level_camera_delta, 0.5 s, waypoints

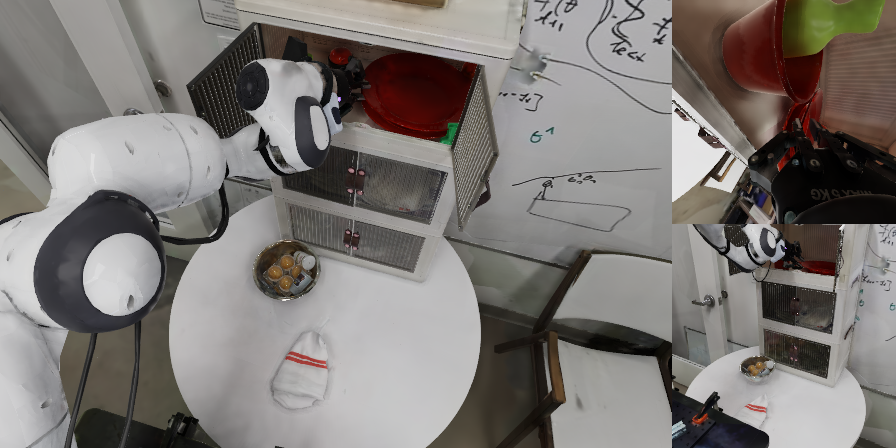R 59 616 731, 53 57 63, 37 -82 43, 21. Camera 1224, 0 84 54, 100 0 0

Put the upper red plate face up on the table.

R522492488512505496498
